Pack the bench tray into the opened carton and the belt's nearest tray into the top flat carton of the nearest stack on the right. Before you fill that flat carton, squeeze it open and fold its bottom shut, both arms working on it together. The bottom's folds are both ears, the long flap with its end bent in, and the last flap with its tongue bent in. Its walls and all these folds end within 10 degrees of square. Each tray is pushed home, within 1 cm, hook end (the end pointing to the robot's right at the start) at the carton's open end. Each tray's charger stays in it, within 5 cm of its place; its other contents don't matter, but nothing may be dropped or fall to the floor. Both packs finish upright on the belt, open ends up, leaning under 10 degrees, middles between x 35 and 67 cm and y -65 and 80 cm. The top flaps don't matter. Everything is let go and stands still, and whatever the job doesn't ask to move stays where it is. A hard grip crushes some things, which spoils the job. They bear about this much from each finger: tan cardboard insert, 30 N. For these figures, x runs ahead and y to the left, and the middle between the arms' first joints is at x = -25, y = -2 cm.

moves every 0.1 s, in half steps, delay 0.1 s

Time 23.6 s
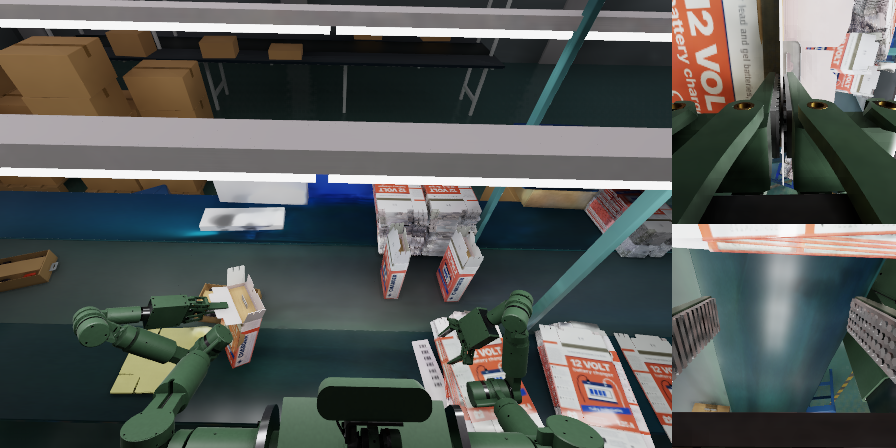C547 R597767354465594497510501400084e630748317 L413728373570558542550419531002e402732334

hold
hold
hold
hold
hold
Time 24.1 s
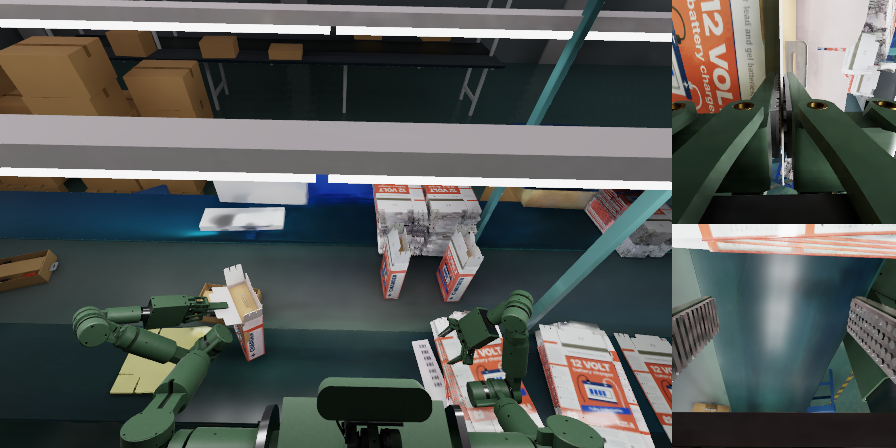C547 R597767354465594497510501400084e630748317 L413728373570558542550419531002e402732334

hold
hold
hold
hold
hold
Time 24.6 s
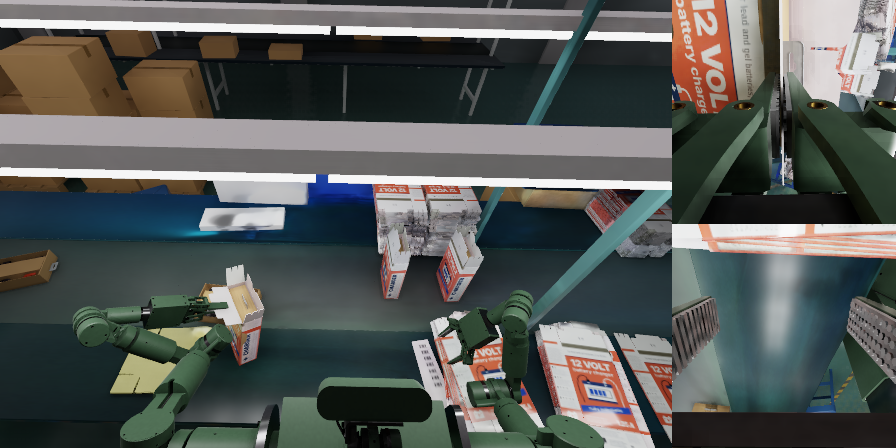C547 R597767354465594497510501400084e630748317 L413729373570558542550419531002e402732334

hold
hold
hold
hold
hold
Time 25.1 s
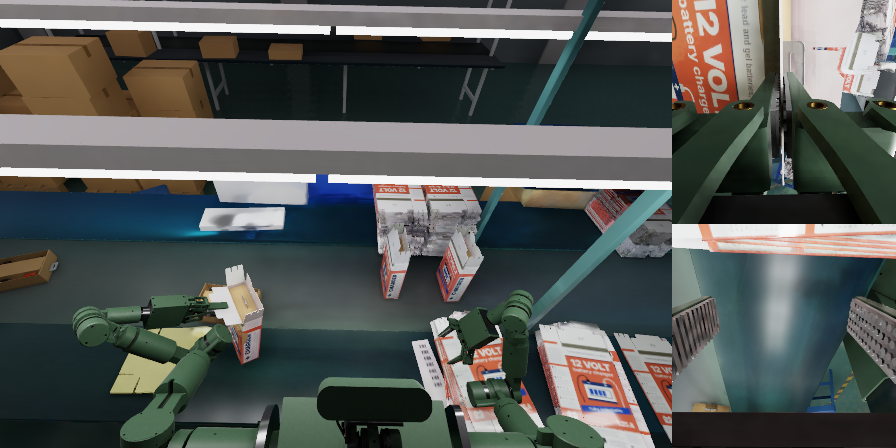C547 R597767354465594497510501400084e630748317 L413729373570558542550419531002e402732334

hold
hold
hold
hold
hold
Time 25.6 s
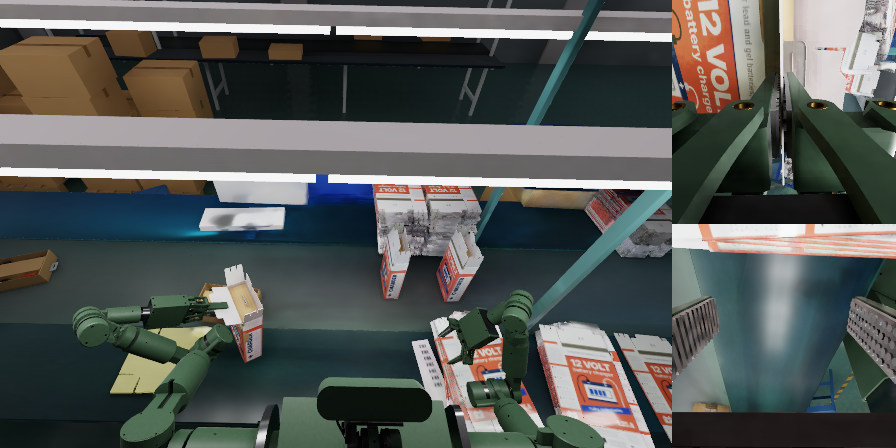C547 R597767354465594497510501400084e630748317 L413729373570558542550419530002e402732334

hold
hold
hold
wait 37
R524502496499500496500 L519498515500498500498
R549504490501500494500 L535496531500496500498
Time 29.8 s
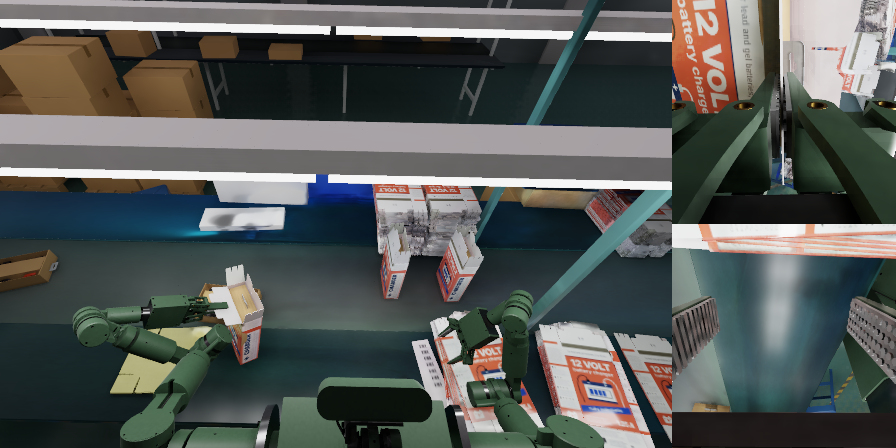C547 R599768353466594497510501401084e633748316 L415728374569558542550419531002e403733333

R583504485502498489500e572492480 L551496542500494500498e509530480
R610506478500498486500e597486470 L563494553500492500498e508534476
R626508476499498484500 L568500556498492500498
R628508476501498484500 L570496560500492500498
R626508476501500484500 L577498563500492500498
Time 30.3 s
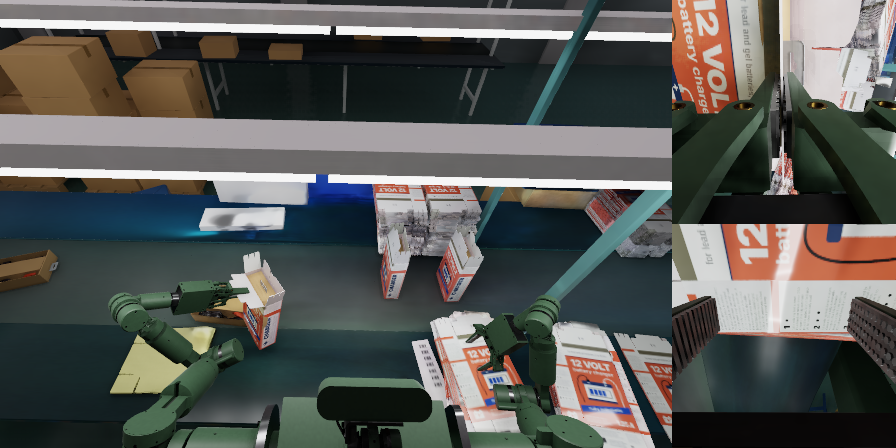C547 R628769348478598498513501401084e652745308 L432727390566558548547419534002e410738331

R626508476501500484500e595472438 L582500568500490500498
R608506479500498486500e589468437 L589502573500488498498
R598506478500498488500 L594504578500488498498
R568504485501500492500 L593506576498488498498
R545502489499502494500 L594504578498488500498
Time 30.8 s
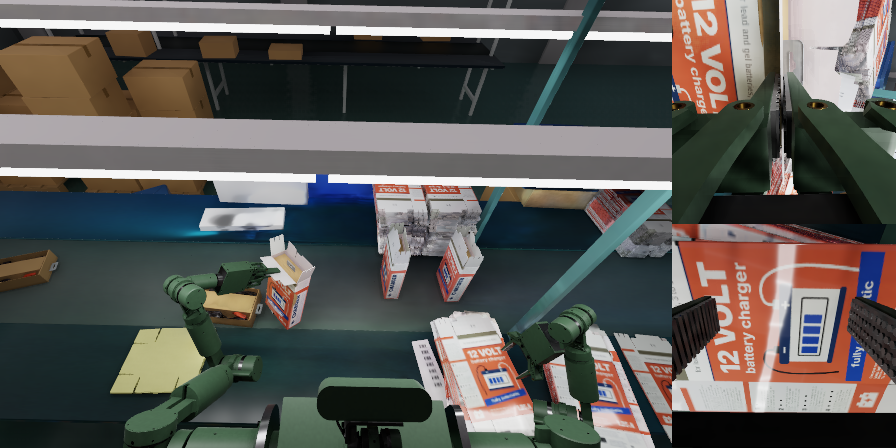C547 R655771343490600499514500401084e669739296 L456727411560558555542419540002e423739330

R522502497 L594504578500488500498
R504500499e518488487 L594504578500488500498
Re518486487 L594504578500488500498
L594502578500488500498
L591504575500486498498
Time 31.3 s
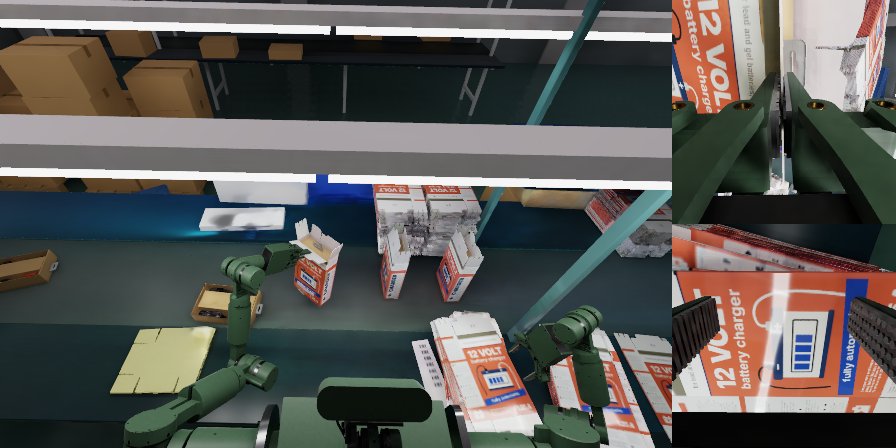C547 R658771342491600499514500401084e673737292 L482729434552558562537419545002e436735331

L589504573500488500498
L579514564500490500498
L570520558500488500498
Re511490490 L560528547500490500498e502478514
Re513490490 L553530540500492500498e492482515
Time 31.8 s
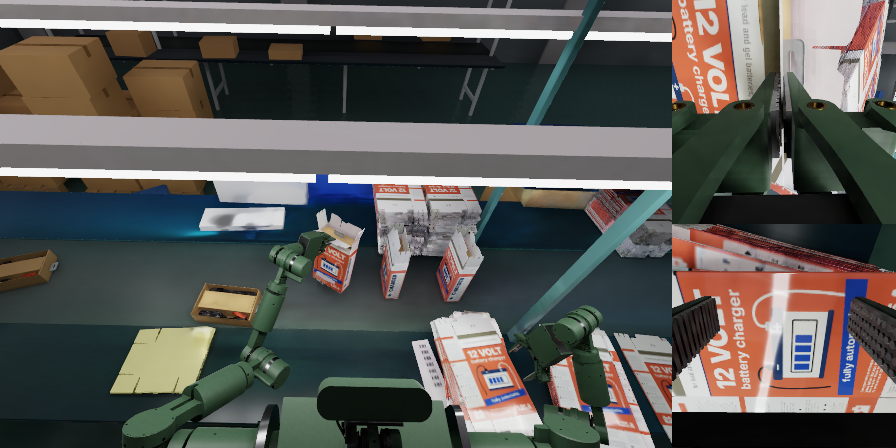C547 R658771342491600499514500401084e674737292 L503733451545557568531418548002e445726333

L540538534500492500498
L537534529500494500498
L537540527500494500498
L537534529502492500498e502478512
L525532518e492484513
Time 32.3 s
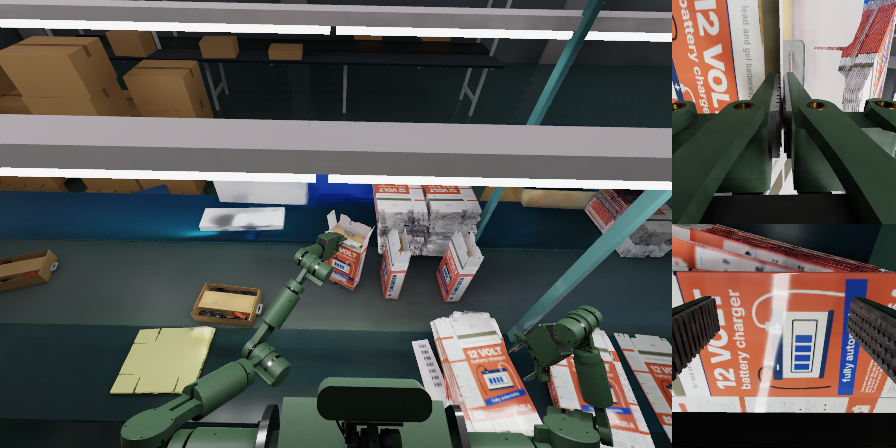C547 R658771342491600499514500401084e675736292 L513743459541557571528418550002e446723334

L512524510500496500498
L502516498
L496508486
L488508478e477528496
L483504472e471534495
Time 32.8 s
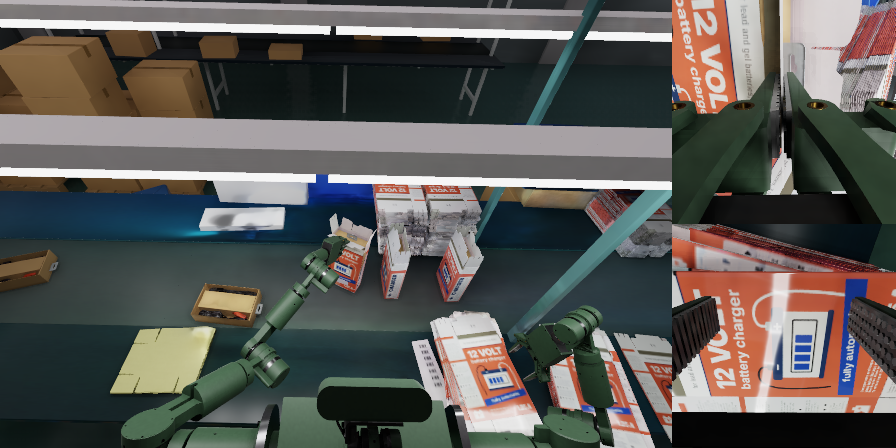C547 R658771342491600499514500401084e675736291 L514748458539557572527418550002e445725334

L479508471
Re507494493 L483506470
Re507494493 L483508470
L485508470
L485508472e478526489
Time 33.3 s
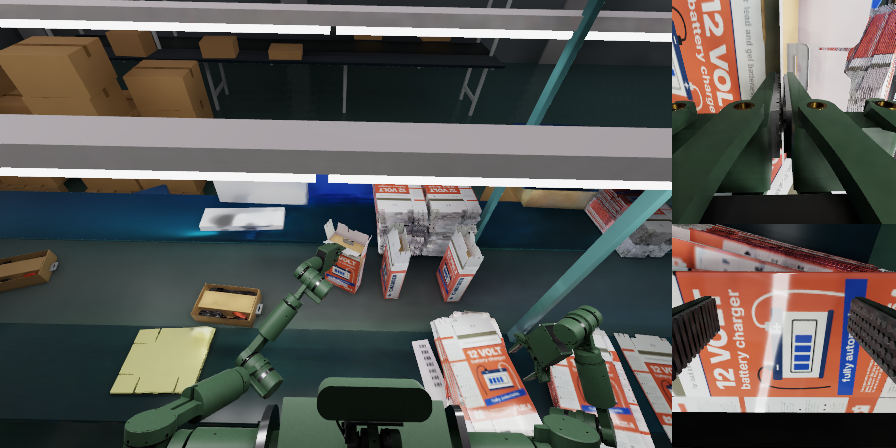C547 R658771342491600498514500401084e676735291 L510749451539557572527418550002e440733331

L486506474e478522491
L492504487
L498502498
L500500500
hold
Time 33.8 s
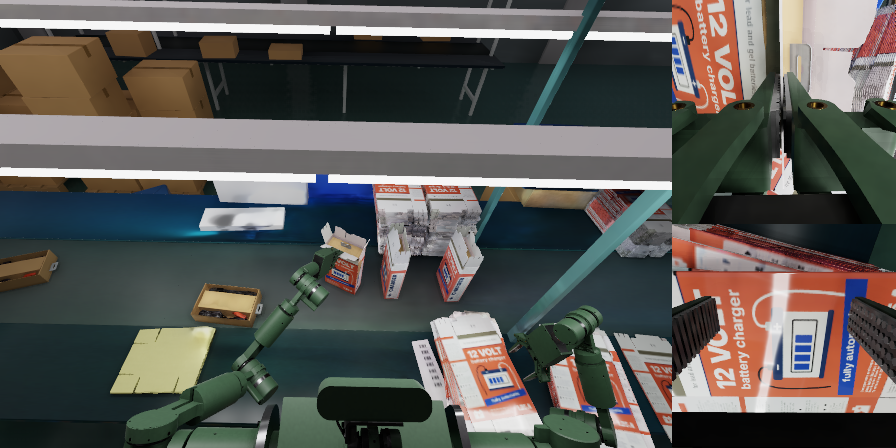C547 R658771342491600499514500401084e676735291 L507750447539557572527418550002e437738329

hold
L498500498500500500540
L497498496500500500540
L491486481500500500532
L482474466500500500513
L457468444496500501500
L431462424492498503500
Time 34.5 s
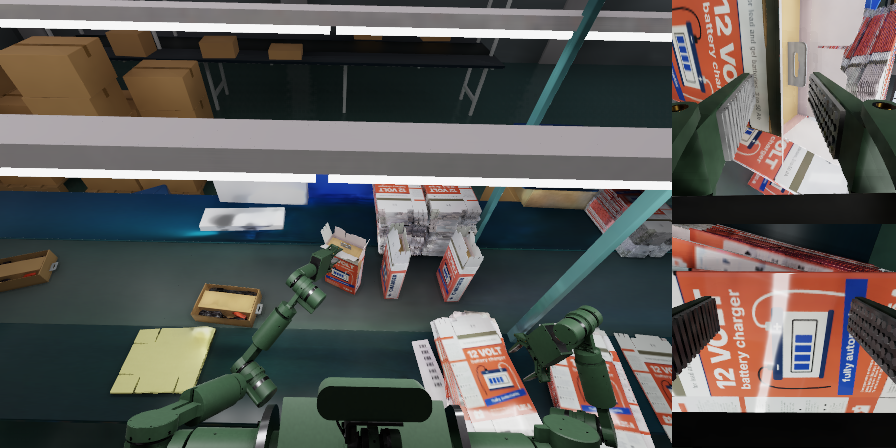C547 R658771342491600499514500401084e676735291 L502745439539558571527419552040e435740327

L409498438485492505500
L393528452479490505500
L388538457479490507500
L388542459477488508500
L386544461477488508500
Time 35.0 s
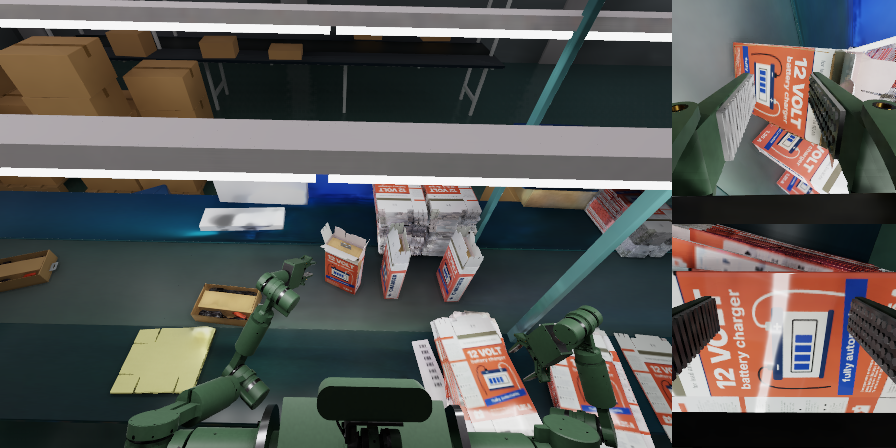C547 R658771342491600499514500401084e676735291 L473751424528574561527433569040e428743326

L387540463479490505500
L385544464477490506500
L387546463477490508500e472504500
L387546465479490507500e471504497
L388548469479490507500
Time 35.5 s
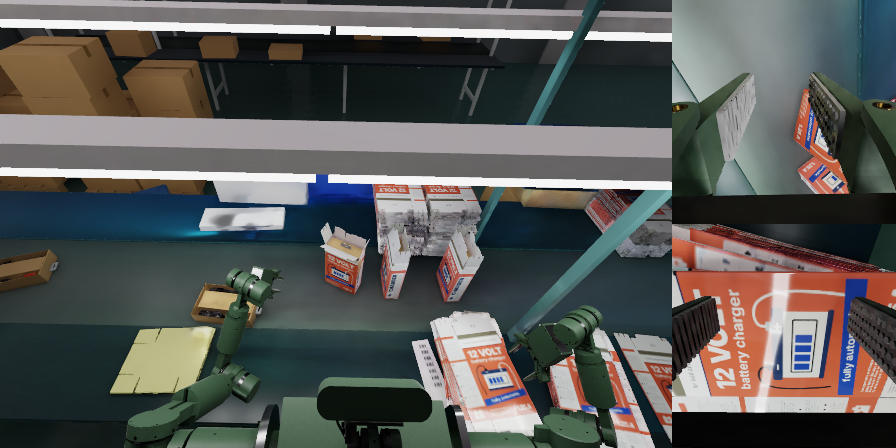C547 R658771342491600499514500401084e676735291 L444762414519586547524450583040e419744326

L386550472479490507500
L386552472481490505500
L384554472481490505500
L386554472481490507500
L386552472481490507500
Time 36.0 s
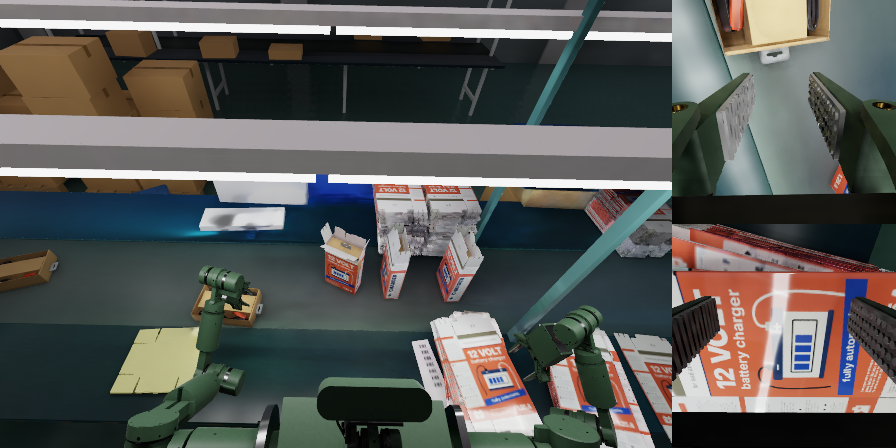C547 R658771342491600499514500401084e676735291 L410779405508595529517470594040e405745325

L386552472479490507500
L401544475483492507500
L413538477485492505500
L439528483488494504500
L460516490494496503500
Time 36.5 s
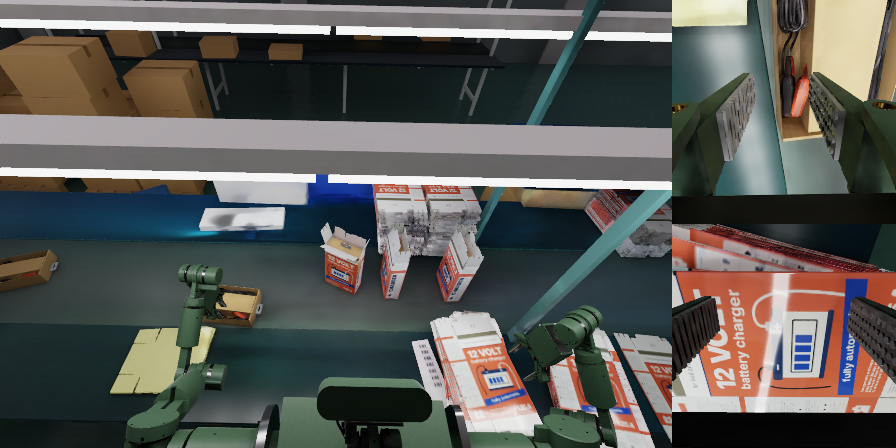C547 R658771342491600499514500401084e676735291 L387790399502599514512486598040e394743324

L481508495
L496502499
hold
hold
R514516500501500494500 L500522502500502500489
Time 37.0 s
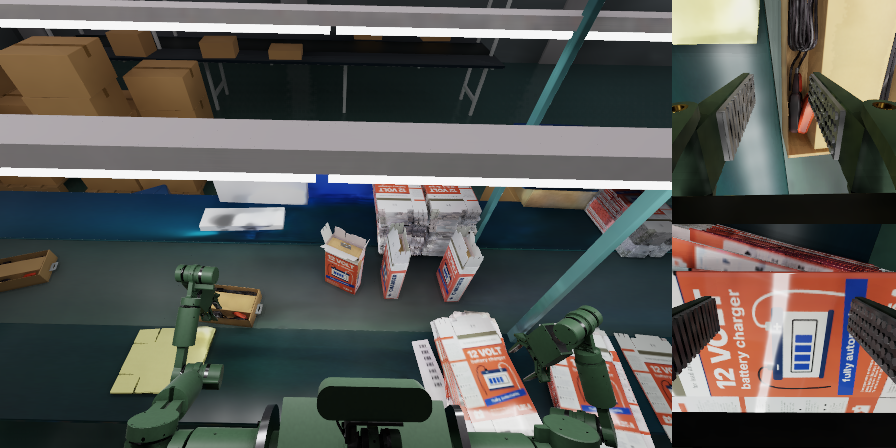C547 R658771342491600499514500401084e676735289 L383791398501599512510488599040e392743324

R529532502502500489500 L501544506500502500489
R536542500502500488500 L501554504498500500491
R542550499501500484500 L501558504
R532542499500500488500 L501548504
R520534499499500492500 L500540502
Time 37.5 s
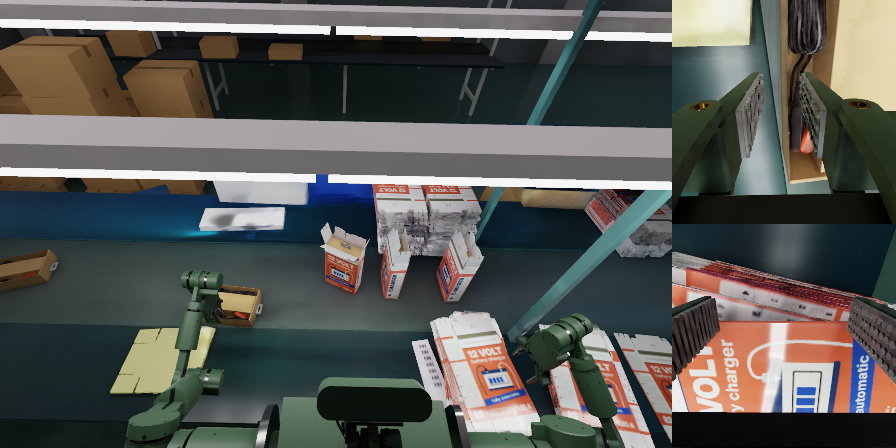C547 R667782343503600501513500401084e677736283 L383805400501599512511488599027e392745321

R510526498 L500534502
R502518498 L500532502
R500508500 L500518500
hold
hold
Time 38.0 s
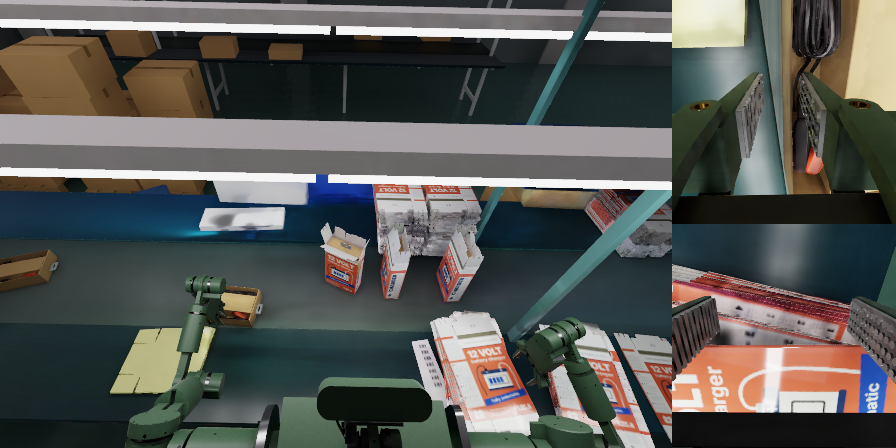C547 R668786343505600500513500401084e677737280 L383811401501599512511488599027e393747320

hold
R494500499 L500500500500500500473
R489500498 L500500500500500500473
R488502498 L500500500500500500484
R488502498
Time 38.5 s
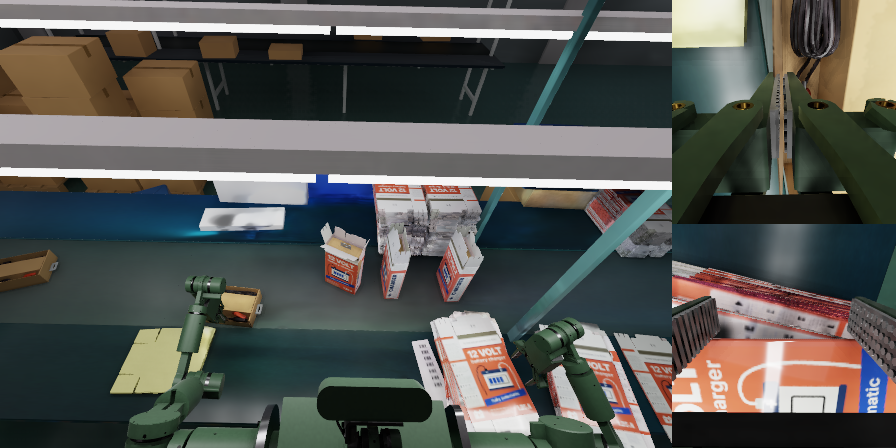C547 R667786343505600500513500401084e677737281 L383811401501599512511488599003e393747320

R481500497
R473500496
R471500495 L514492500498500500498
R471500495 L529484502496500501498
R471500497 L559488501496500501498
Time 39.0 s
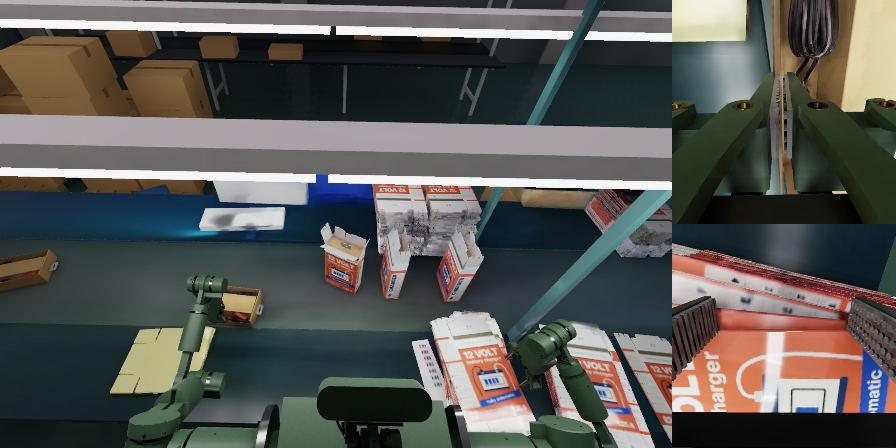C547 R660786341505600500513500401084e674739282 L386809400501599510511490599003e396747321

R471500497 L585494497498498500498
R469500497502502500500 L594498495
R469500495 L594498495498498498498
R471500495 L594498491
R471500497 L594498491498498500498
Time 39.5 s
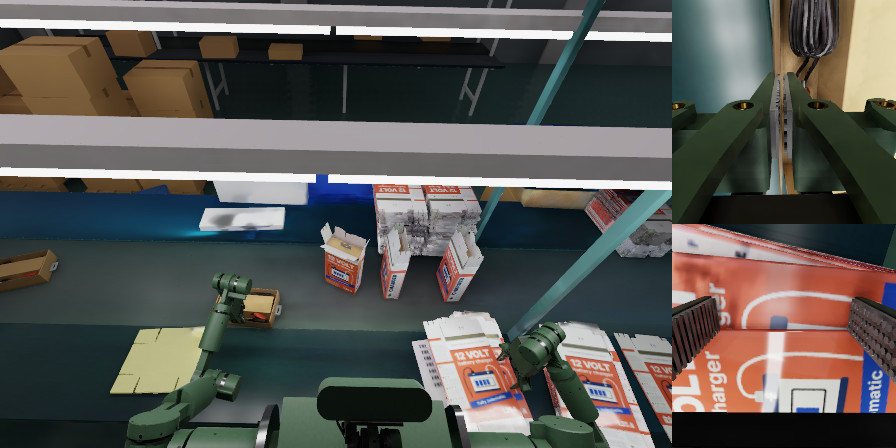C547 R653786340506600501512500401084e671742284 L408808399501600508509492599003e406748322

R469500497e478516516 L590500465496498501498
R469500497500502500500e476516516 L584498444496500499498
R471500497 L575500427494500499498
R473500496 L570500416494500501498
R490486500 L576502419494502501498
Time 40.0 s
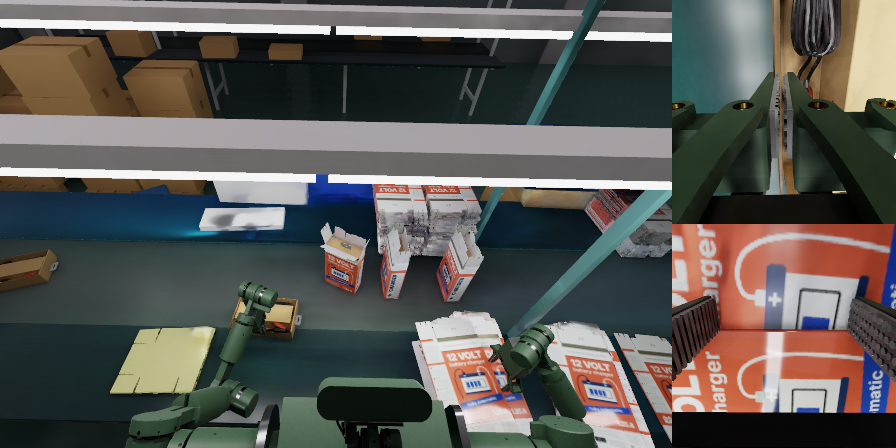C547 R644786339506600501512500401084e666745289 L432808383500600503508497600003e422753315

R504472501 L583504424494502499498
R488456502 L591502433496502499498
R470446501 L596500440498504500498
R458446503 L599500450498506498498
R454450503 L603502457498506498498e561494474
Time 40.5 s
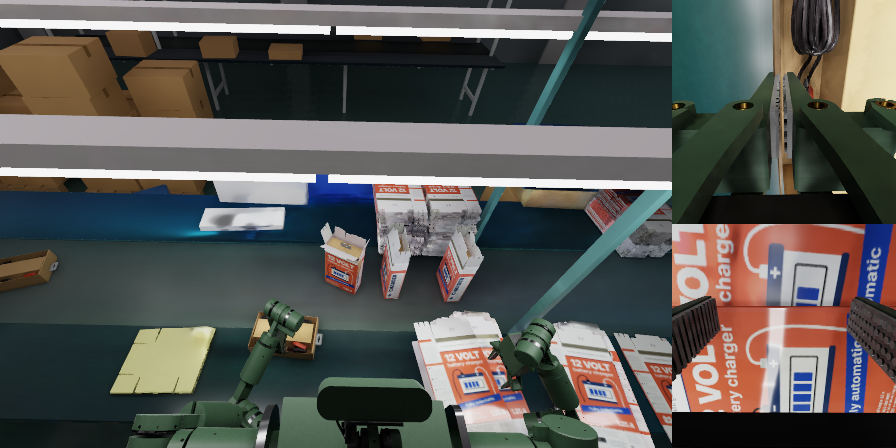C547 R639774338506600500511500401084e663743298 L457808365500600500511500599003e436756305

R464464504e499472543 L603500461e557490479
R476476502e522466523 L603500461498504500498
R496486501 L586500468498506500498
R500496502 L569500475
Re531478491 L544504487e503496508
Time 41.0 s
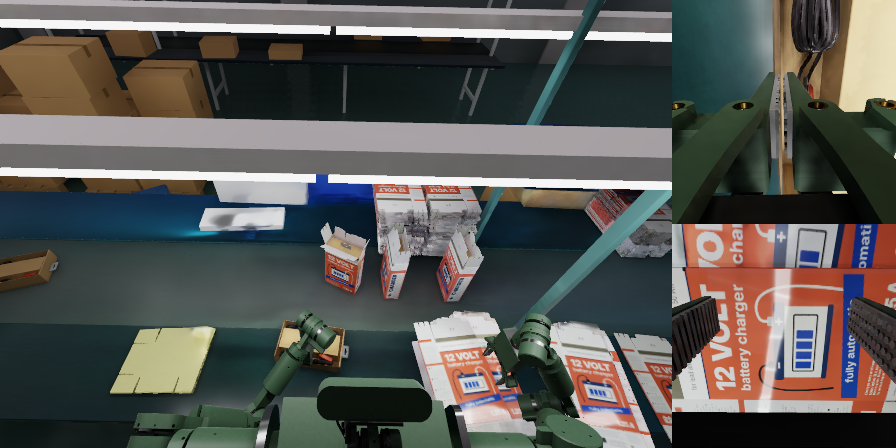C547 R634768338506600501512500401084e662739306 L480808357499600498515502599003e447754300

Re539470490 L528506496e489498518
R506500499 L511502502
hold
hold
hold
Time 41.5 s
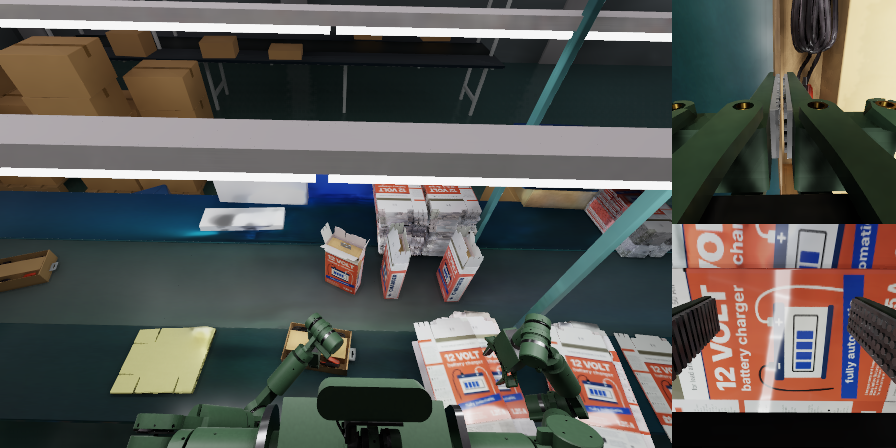C547 R634768338506600501512500401084e665737305 L485809355500600498515502599003e447754302

hold
hold
hold
hold
hold
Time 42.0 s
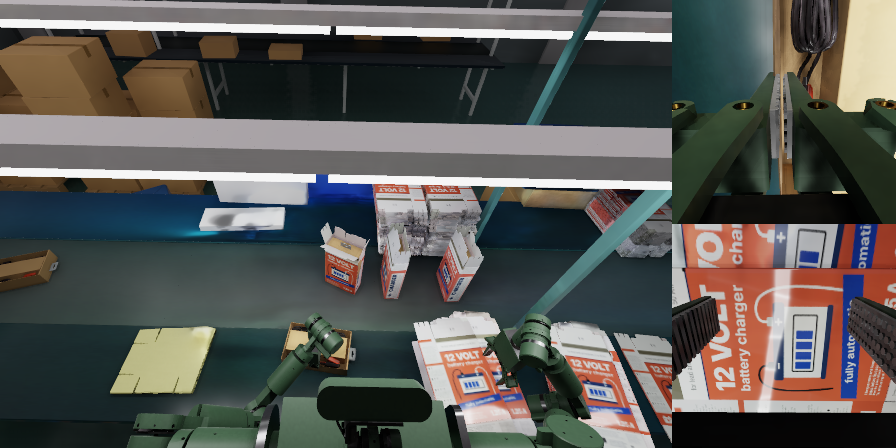C547 R634768338506600501512500401084e666736305 L485809355500600498515502599003e447753302

hold
L500498500500502500524
L500494500500502500524
L500476500500500500521
L500458500500500500506e496490525
L545454493505512479500e488502512
L587454486508524460500
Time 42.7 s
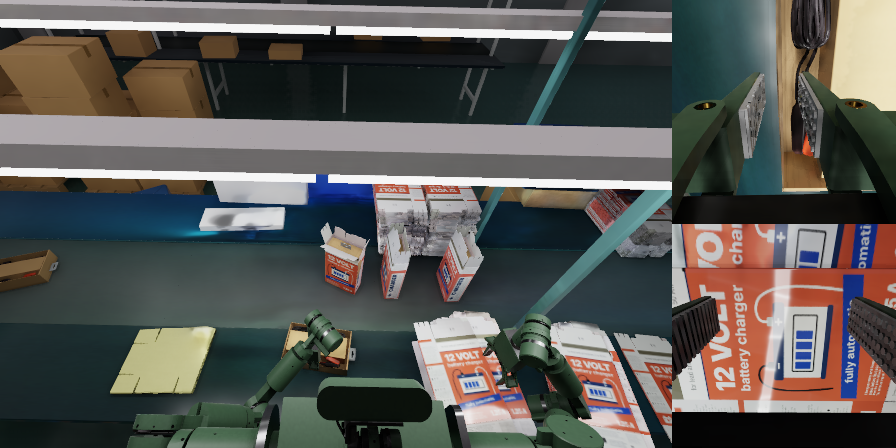C547 R634768338506600501512500401084e666736305 L488802355504600499517500598025e447753303

L606472477509530452500
L620486475511534444500
L621492471511534444500
L619492471512534445500e459528462
L615490470520532446500e457528456
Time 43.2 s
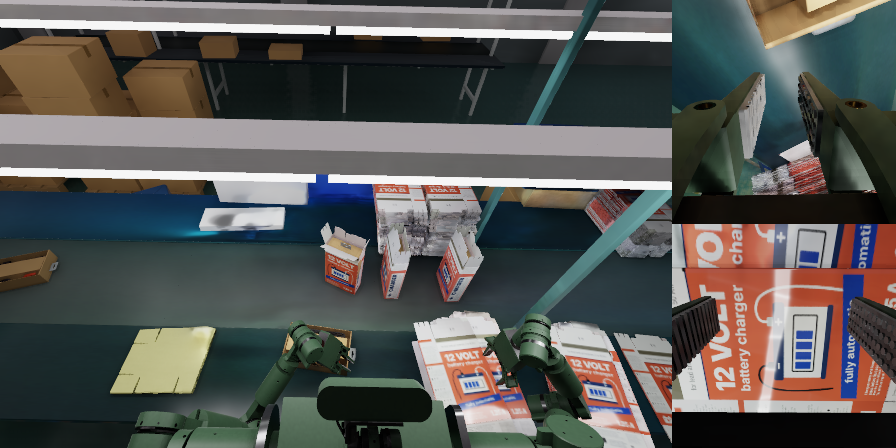C547 R634768338506600501512500401084e666736305 L524795349558582500542470586025e441760292

L611488472528530447500
L604488469535528452500
L599486472541524455500
L590486469546520456500
L583484473550516460500
